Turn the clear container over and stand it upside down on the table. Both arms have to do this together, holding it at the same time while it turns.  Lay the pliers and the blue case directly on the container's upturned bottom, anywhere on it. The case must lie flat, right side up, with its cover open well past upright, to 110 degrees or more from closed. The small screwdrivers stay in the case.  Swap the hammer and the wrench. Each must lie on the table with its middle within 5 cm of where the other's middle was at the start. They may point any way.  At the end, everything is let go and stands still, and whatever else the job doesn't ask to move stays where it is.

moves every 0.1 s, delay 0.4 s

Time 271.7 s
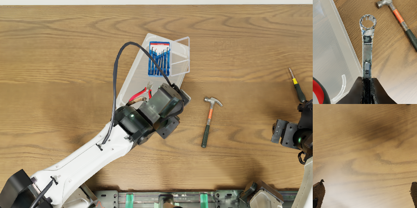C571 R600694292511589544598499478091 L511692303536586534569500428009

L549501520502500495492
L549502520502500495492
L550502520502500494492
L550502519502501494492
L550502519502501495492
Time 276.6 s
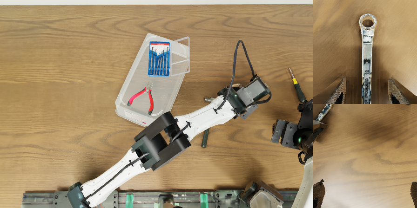C571 R600694292511589544598499478091 L578725326541584535565499424045

L499491500
L499481500
L501470501
L502461501
L495462498501496498491
L486466495499491499491
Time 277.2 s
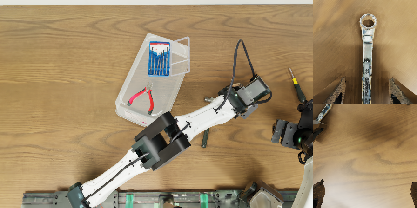C571 R600694292511589544598499478091 L577725325540585534566499425046

L473471490497485500495
L465470487497481501500
L461472486497478501500
L459475486497477502500
L458478487496476502500
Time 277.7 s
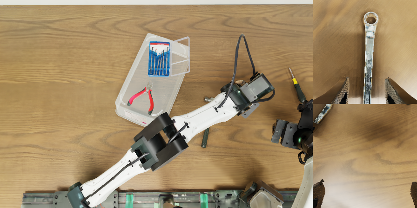C571 R600694292511589544598499478091 L574720324536588532569498428038

L460480488497477502500
L471481493499482500500
L474481494500484500500
L475482494500486500500
L475482493500487501500
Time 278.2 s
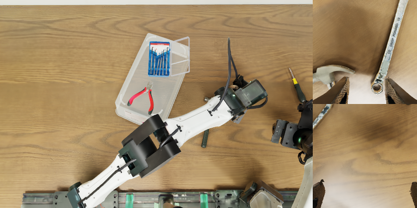C571 R600694292511589544598499478091 L560717316522593531585498448038

L479481495501489500500
L482482497501491500500
L483483497502492500500
L484483497502493500500
L483484498502494500500
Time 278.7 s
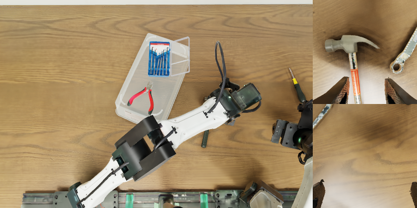C571 R600694292511589544598499478091 L552716312513595529593498464038

L484483498502494500500
L485483498502495500500
L487483500502496500500
L489484501503497500500
L491484501503498499500
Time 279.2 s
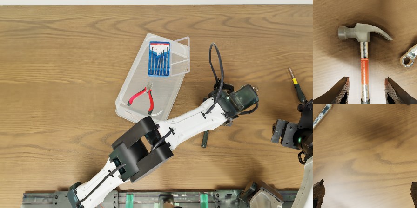C571 R600694292511589544598499478091 L548716311509596528596499472038

L492484501503498499500
L492484502503499500500
L492484502503499499500
L494485502503499499500
L496490501
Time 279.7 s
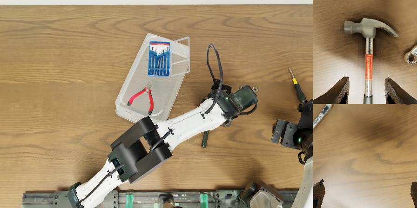C571 R600694292511589544598499478091 L547716310508596527597499475038

L498497501
L498503500
L499503500
L500502500
L500502500
